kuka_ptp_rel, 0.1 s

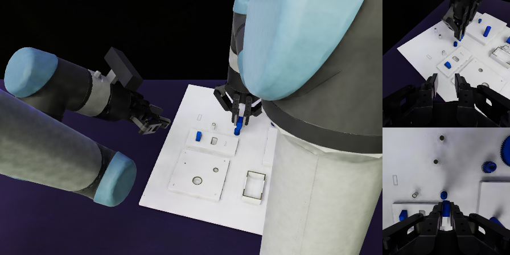R joints -180 -75 118 -132 -90 15, 496 -118 72, 0 0 -100, -26 -96 0, 11. L joints -208 -81 143 -192 -112 24, 440 62 136, 35 -62 -71, -87 -49 0, 28. Camera -115 -3 713, 67 0 -74, -1 -100 0

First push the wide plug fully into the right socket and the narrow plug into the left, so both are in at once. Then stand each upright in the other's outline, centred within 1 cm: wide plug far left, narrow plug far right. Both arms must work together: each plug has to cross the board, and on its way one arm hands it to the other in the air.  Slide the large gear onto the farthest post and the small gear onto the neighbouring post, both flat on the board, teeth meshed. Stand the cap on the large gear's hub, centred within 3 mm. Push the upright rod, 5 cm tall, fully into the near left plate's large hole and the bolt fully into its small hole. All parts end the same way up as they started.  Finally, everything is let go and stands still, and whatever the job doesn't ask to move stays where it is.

R: PTP_REL {A1 1.32, A2 -0.03, A3 0.02, A4 0.01, A5 0.00, A6 1.31}
R: GRIP(0.5)
L: GRIP(27.7)
